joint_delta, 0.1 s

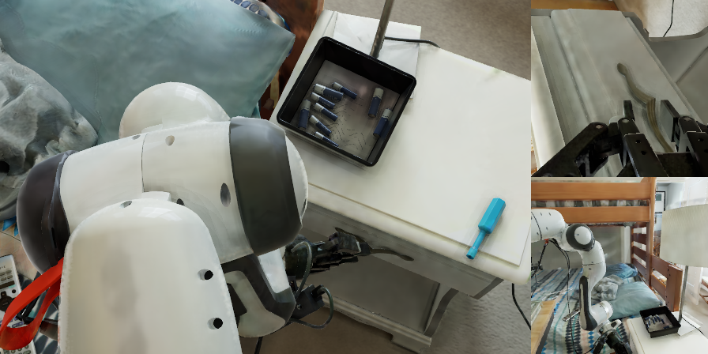R joints 31 78 -10 -100 -97 128 92, 505 -7 55, 50 -71 -48, -27 40 -87, 31. Camera 135 13 1123, 38 15 -91, 36 -93 0

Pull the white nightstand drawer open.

R484527493534485517488499
